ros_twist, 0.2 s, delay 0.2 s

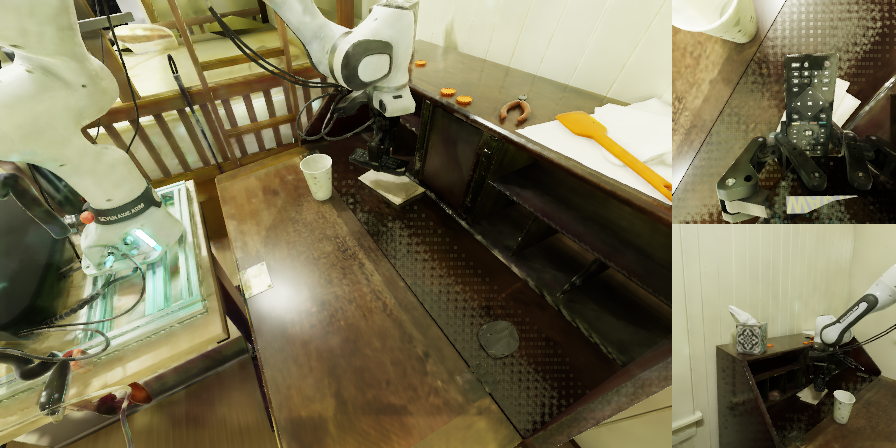R 609 -94 88, -2 2 -100, 83 55 0, 56. Camera 238 -633 526, 25 65 -72, 89 -45 -8

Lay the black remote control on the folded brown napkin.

twist: {linear: {x: 0.001, y: -0.001, z: -0.029}, angular: {x: -0.01, y: 0.01, z: 0.01}}
gripper: {position: 0.015}
